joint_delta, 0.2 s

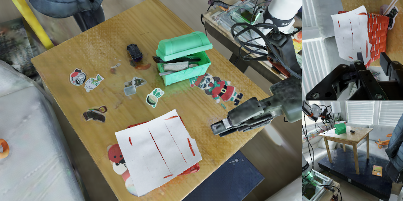R joints 1 11 28 -109 -75 135 10, 691 218 133, 75 -33 -57, -52 24 -82, 34. Camera 893 242 548, -28 -35 -89, -78 62 0

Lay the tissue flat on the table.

R499521498528482512480501
